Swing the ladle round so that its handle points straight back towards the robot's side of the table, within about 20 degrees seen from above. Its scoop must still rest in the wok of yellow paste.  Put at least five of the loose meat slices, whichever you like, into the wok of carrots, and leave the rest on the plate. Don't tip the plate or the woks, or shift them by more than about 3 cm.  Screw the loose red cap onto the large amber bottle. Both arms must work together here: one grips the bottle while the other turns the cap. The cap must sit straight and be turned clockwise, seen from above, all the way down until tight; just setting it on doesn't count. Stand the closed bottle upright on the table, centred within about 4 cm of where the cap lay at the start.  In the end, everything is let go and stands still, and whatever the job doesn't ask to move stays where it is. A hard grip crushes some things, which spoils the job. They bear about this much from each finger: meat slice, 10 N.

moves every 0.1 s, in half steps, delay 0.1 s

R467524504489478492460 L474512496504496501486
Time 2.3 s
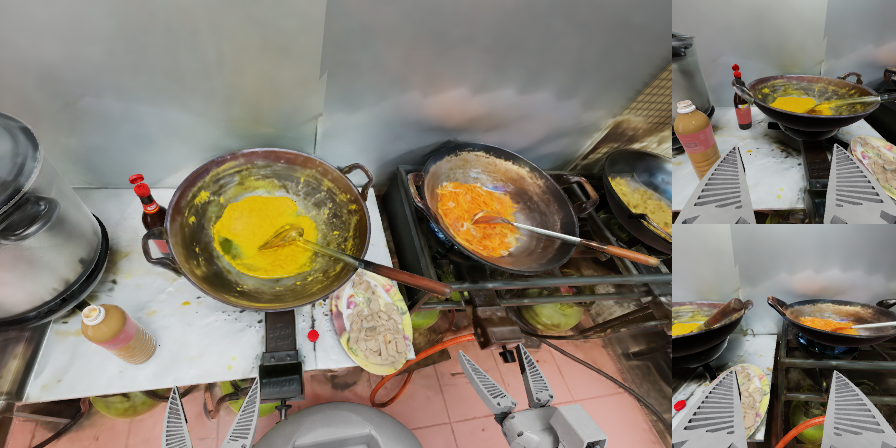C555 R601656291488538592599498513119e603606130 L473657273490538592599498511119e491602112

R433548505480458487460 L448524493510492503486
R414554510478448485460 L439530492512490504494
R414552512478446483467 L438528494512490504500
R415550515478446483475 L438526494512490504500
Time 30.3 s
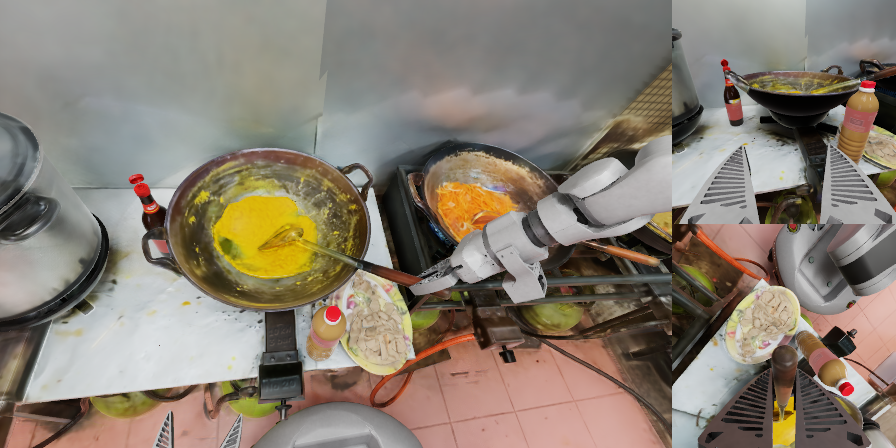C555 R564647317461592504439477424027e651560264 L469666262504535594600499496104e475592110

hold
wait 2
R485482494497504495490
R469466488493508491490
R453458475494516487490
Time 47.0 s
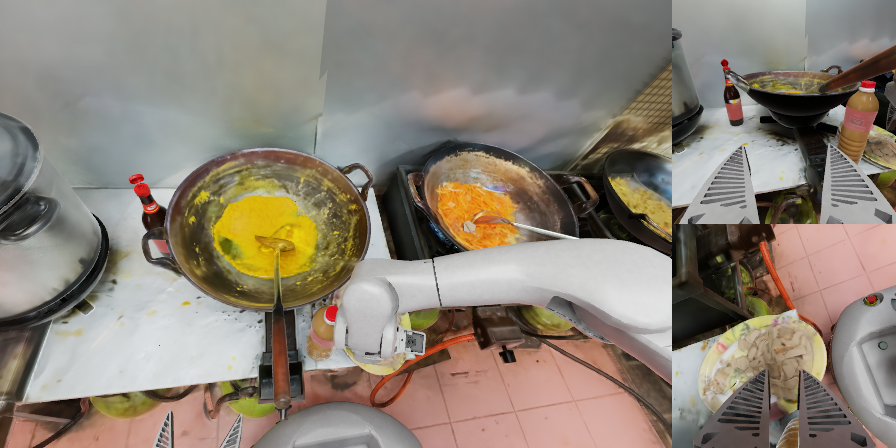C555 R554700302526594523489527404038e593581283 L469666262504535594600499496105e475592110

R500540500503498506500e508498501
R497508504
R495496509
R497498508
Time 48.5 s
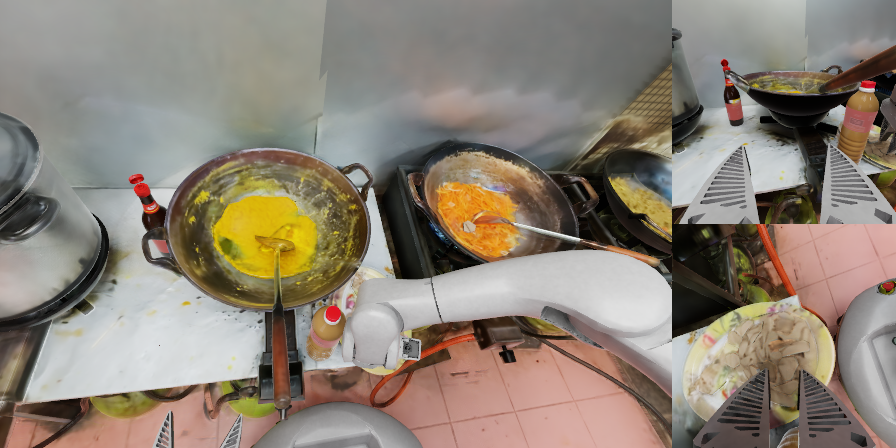C555 R554710305523594526490528405038e595585283 L469666262504535594600499496105e475592110

R508524497e488488500
R495508507
R497506508502500500496
R501508504
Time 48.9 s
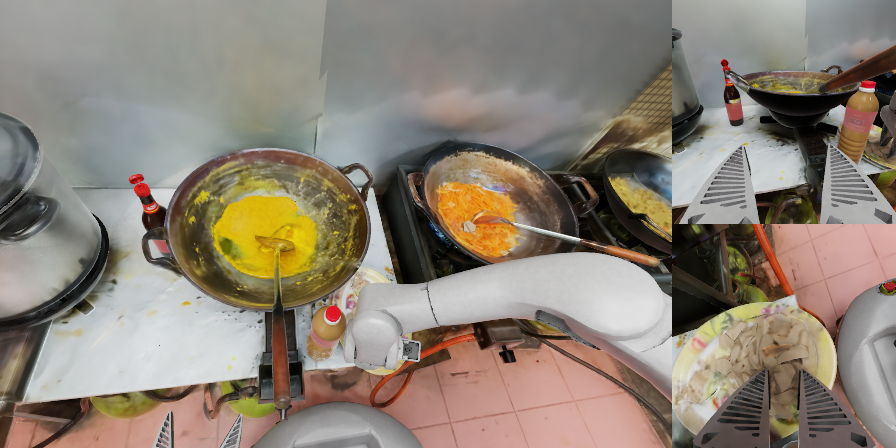C555 R556713305524594525489528405037e594585283 L469666262504535594600499496105e475592110

R500506500e494492501
R500506498e494492501
R498498500
hold
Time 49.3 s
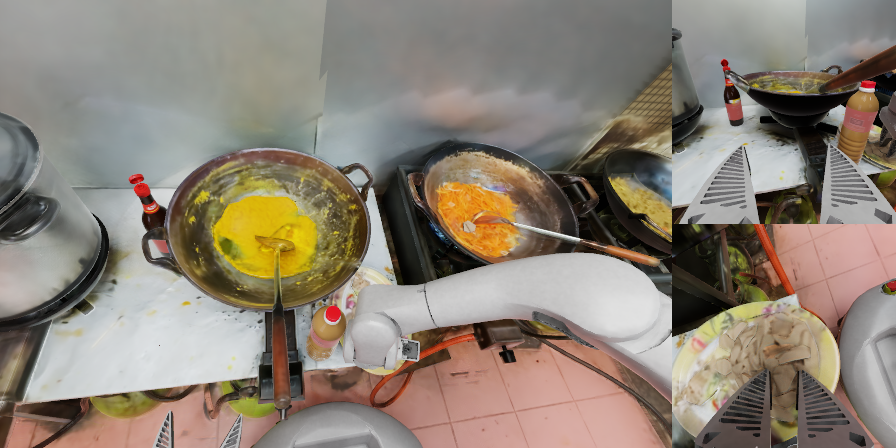C555 R556714305524594525490528405034e593584283 L469666262504535594600499496105e475592110

hold
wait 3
R500500500500500500495
R500500500500500500495
hold
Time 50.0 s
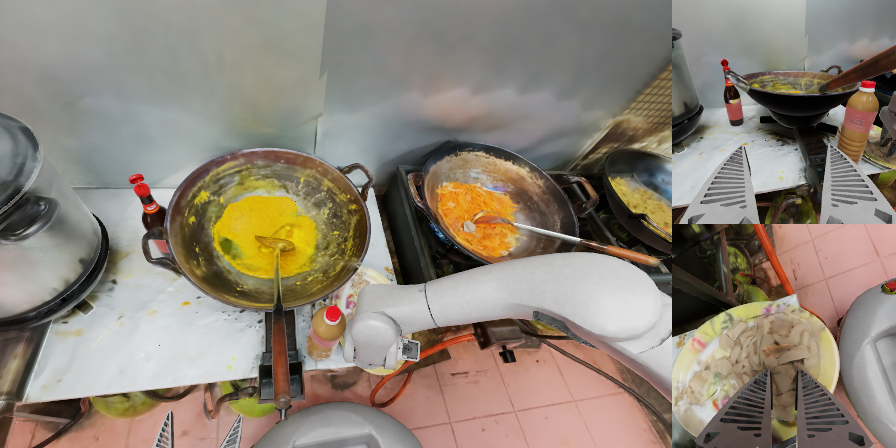C555 R556714305524594525489528405030e593584283 L469666262504535594600499496105e475592110

hold
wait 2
R496490497
R495478493
R489464492
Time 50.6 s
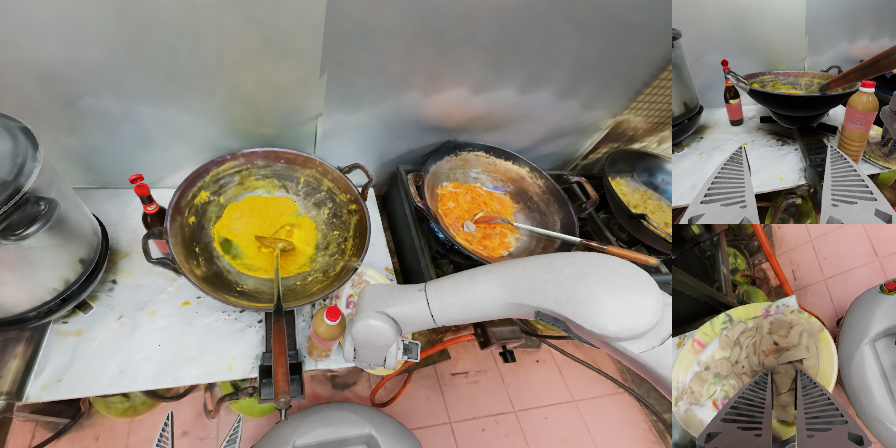C555 R556712304524594525489528405030e593583283 L469666262504535594600499496105e475592110

R485456492
R492470497
R496488501e494482501
Re494488501
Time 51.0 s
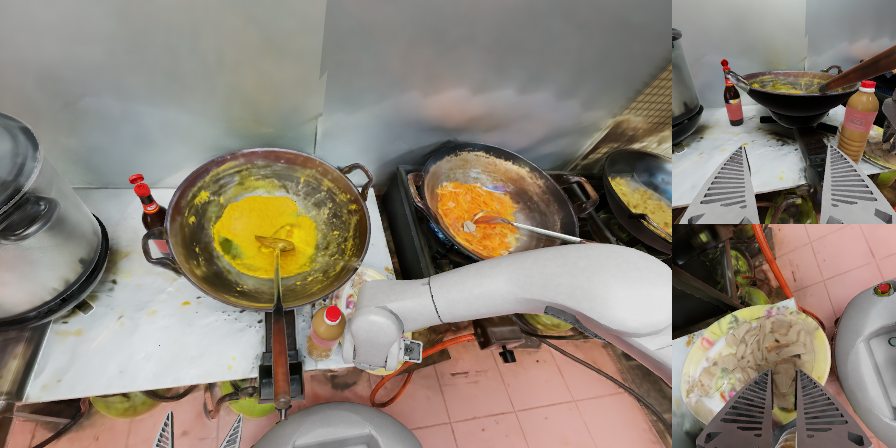C555 R555707303524594525489528405030e592579283 L469666262504535594600499496105e475592110

R496498499
hold
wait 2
R505456493493502493500
R510410487487506488500
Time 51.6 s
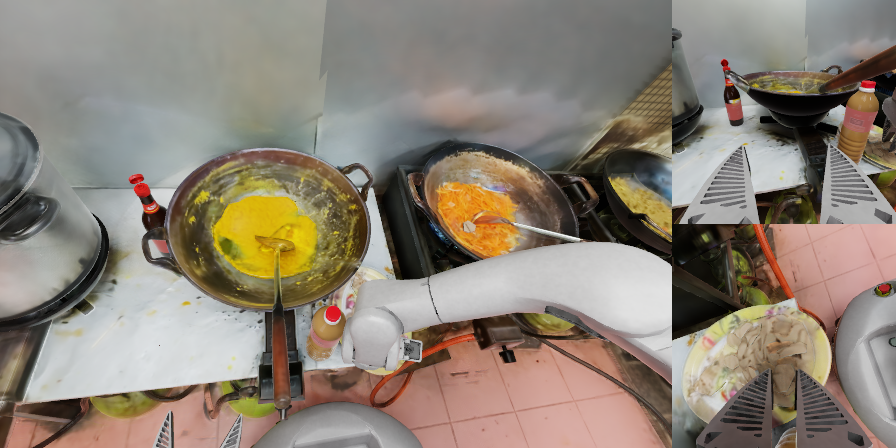C555 R555705301526594522489525404030e591574283 L469666262504535594600499496105e475592110

R519384509495524491500
R532382520503542496500e501392494
R541386542512552502500e522382489
R537388554517556506500
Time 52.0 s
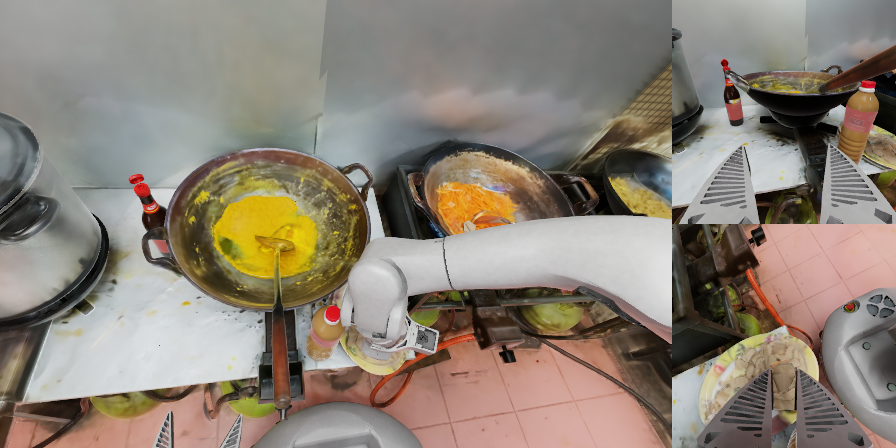C555 R561683301533594511465523409030e592559282 L469666262504535594600499496105e475592110

R546398563521556511500
R551404568522556513500
R557414572524556517500
R558420579526554520500
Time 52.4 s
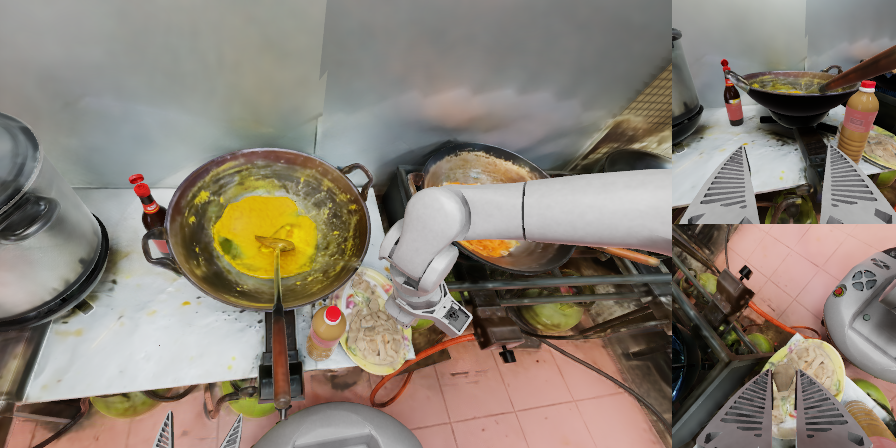C555 R571666312530595511431529434030e605542278 L469666262504535594600499496105e475592110

R561432583527554524500
R561440587531552526500
R562452591533552527500
R560460595534552529500e609502458
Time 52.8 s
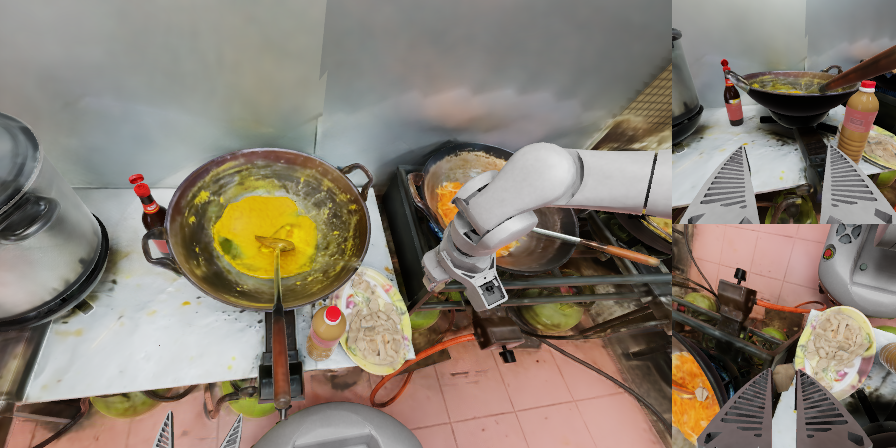C555 R583655329519596521408525469030e624534271 L469666262504535594600499496105e475592110

R559474597536552531500e609520458
R563484598538552531500
R561496599530552530500
R557504601524552532500
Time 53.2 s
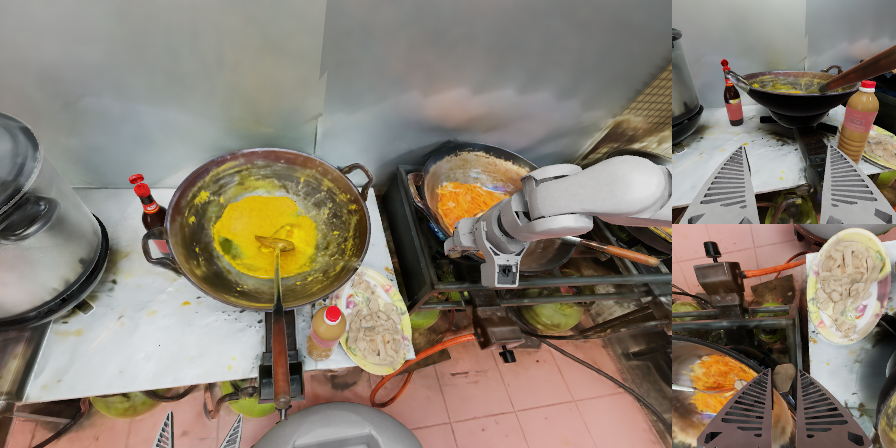C555 R594651348510592539401508508030e641538264 L469666262504535594600499496105e475592110

R559522599518554533500
R558536593512554532500
R554550590508554531500
R549560587508552531500e509586521
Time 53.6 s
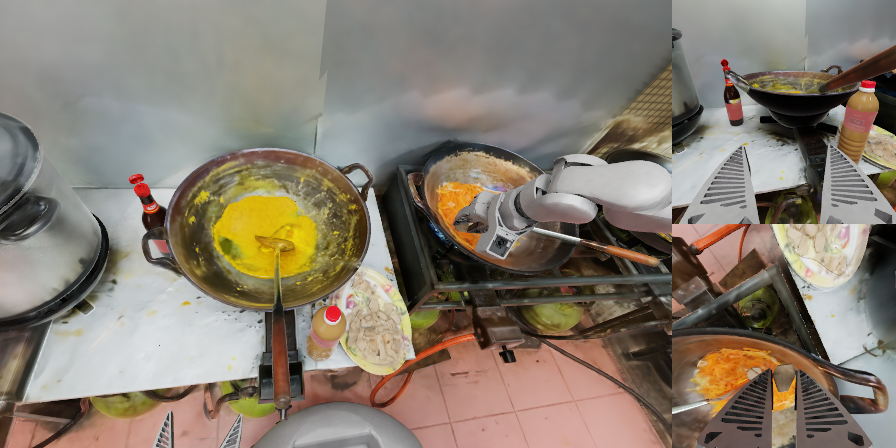C555 R604655368505589545412483544030e646549265 L469666262504535594600499496105e475592110

R548584579505538523500e496592528
R549606567502526514500
R530596543499512506500
R513580520
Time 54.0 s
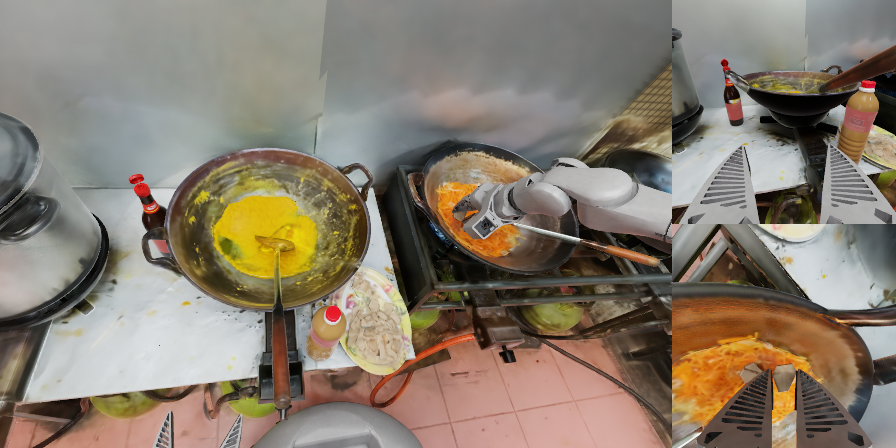C555 R613670383504588548425471559030e645562270 L469666262504535594600499496105e475592110

R501546504498498500509
R498520498498498500509
R496506499500500500506
R498504500
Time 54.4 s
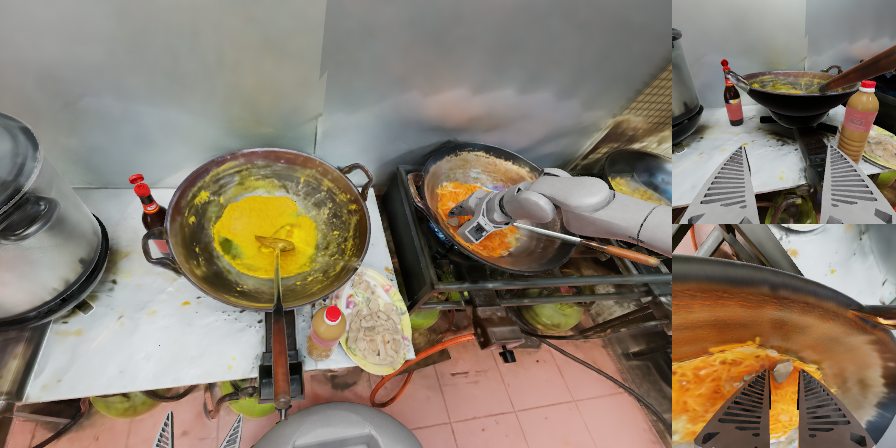C555 R613675384504588547425471559037e643566272 L469666262504535594600499496105e475592110

R498502500
hold
hold
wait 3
R494454483500498500488
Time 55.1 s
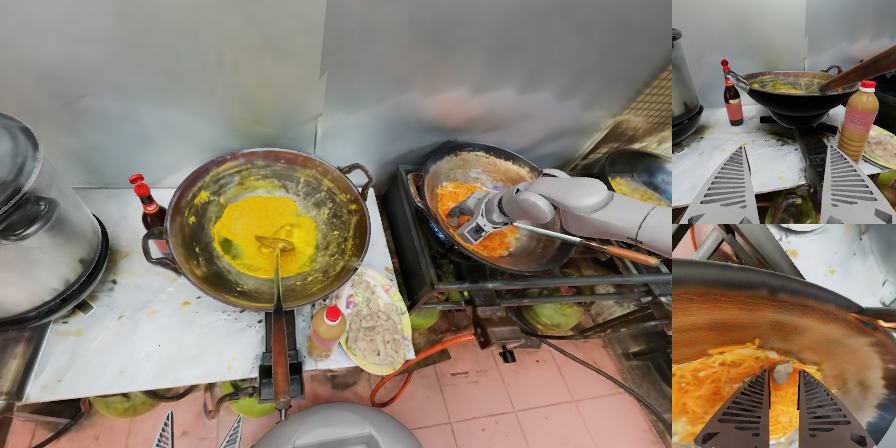C555 R613676384504588547425471559037e643565271 L469666262504535594600499496105e475592110

R490410468498498500488
R482388441499488496493
R473394416497478494500
R462414394495472493500e555458437
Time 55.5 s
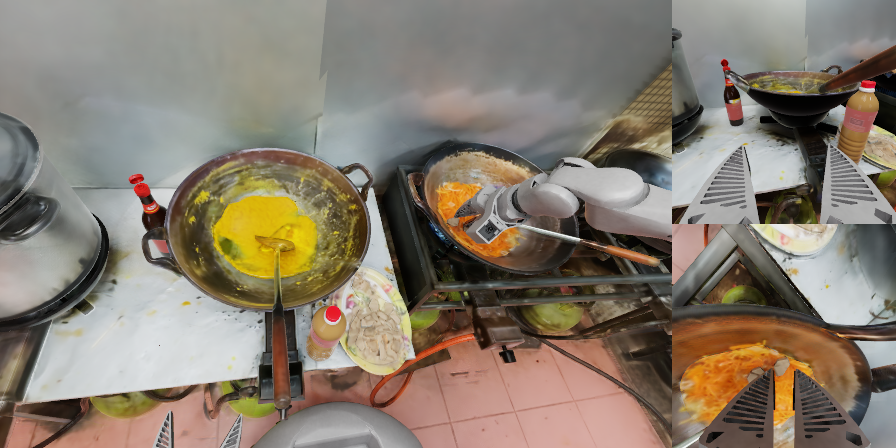C555 R610662374503589545421475555024e648558266 L469666262504535594600499496105e475592110

R455428387495470493500e551476438
R450454378495470493500
R449470374495470493500
R445486373495470493500
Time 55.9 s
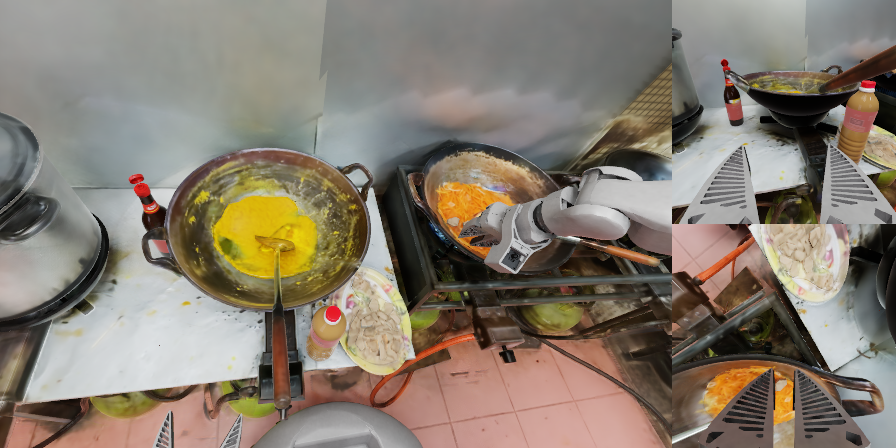C555 R599651347499591540409483537024e658552254 L469666262504535594600499496105e475592110

R444498375495470493500
R442516377487470492500e512514484
R442530381481470493500e497508508
R443562383471470492500
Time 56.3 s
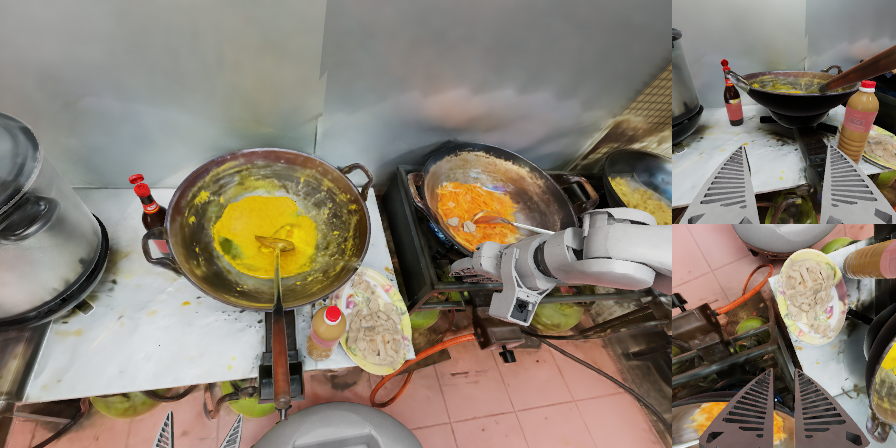C555 R588653323495594533402489518024e659551251 L469666262504535594600499496105e475592110

R443576385467468489500
R443592403473466490500
R445608414477468491500
R448622434489468494500
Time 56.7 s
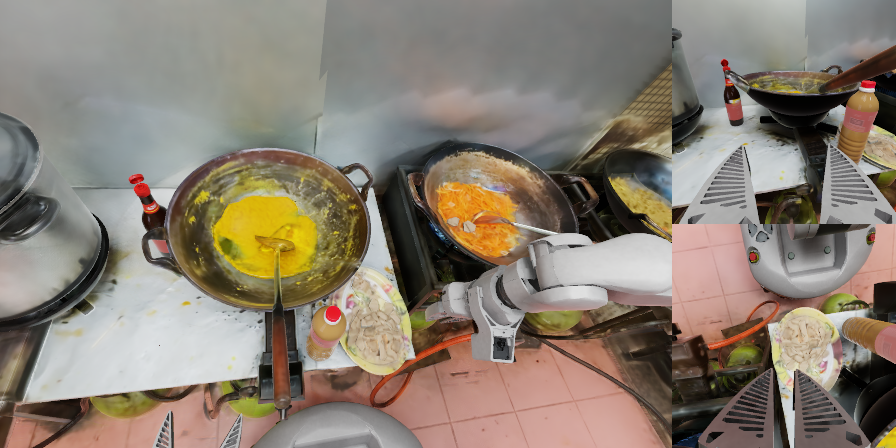C555 R575670304496599514400496498024e652553261 L469666262504535594600499496105e475592110

R450630451496466497500e456568557
R454634469508476501500e470588542
R460642482516486504500
R467614487519494507500
